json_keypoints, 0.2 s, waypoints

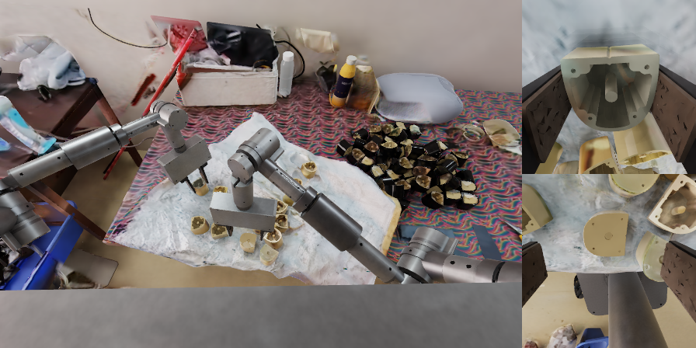R 359 30 106, -1 1 -100, -15 -99 -1, 78. L 567 202 38, -14 -16 -98, 71 -70 1, 46. Base. Camera 87 -3 758, 59 -1 -81, -2 -100 0
{"right": {"points": [359.5, 28.8, 225.9, 366.4, 78.3, 106.3, 351.2, -18.6, 105.5]}, "left": {"points": [583.6, 220.7, 154.9, 590.2, 178.5, 38.0, 543.2, 224.8, 37.3]}, "base": [0.0, 0.0, 0.000]}

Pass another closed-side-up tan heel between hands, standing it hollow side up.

{"right": {"points": [361.9, 29.9, 215.6, 367.4, 70.3, 95.9, 355.1, -8.5, 95.3]}, "left": {"points": [583.7, 220.7, 154.9, 594.7, 174.1, 38.0, 538.7, 229.1, 37.2]}}
